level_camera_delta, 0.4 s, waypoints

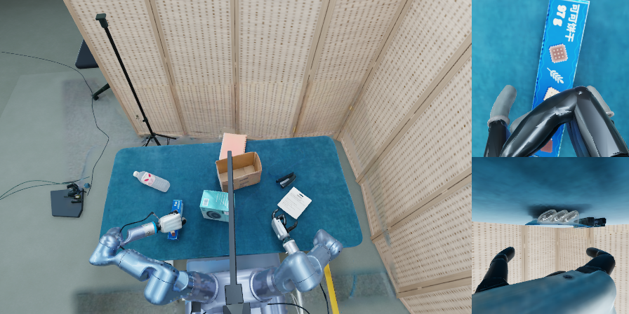R 243 1303 477, 58 31 75, -79 0 61, 99, tips 10 72 135, 5 156 140, -8 83 87, -26 81 81, -40 82 67. L -333 1321 466, -15 94 31, 98 11 16, 80, tips 19 83 125, 33 149 135, 33 87 88, 41 86 64, 54 83 52. Camera 1383, -1 84 54, 100 1 0

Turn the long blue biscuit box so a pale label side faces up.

R500500500501500500504t500501500i500499500 L501528498500499500491t500503498i500496500
